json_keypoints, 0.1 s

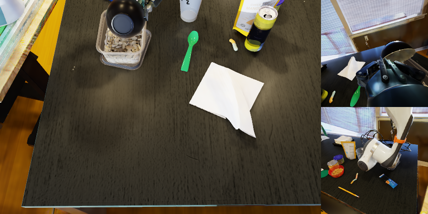R 504 -24 145, 19 -97 -18, -96 -14 -24, 7. Camera 682 -561 696, -11 44 -89, 97 23 0
{"arm": {"points": [481.4, 91.7, 166.4, 517.2, -22.2, 148.3, 491.2, -26.2, 141.7]}}

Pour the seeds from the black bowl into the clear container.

{"arm": {"points": [477.5, 35.9, 229.6, 504.5, -57.7, 158.7, 484.9, -58.5, 155.2]}}
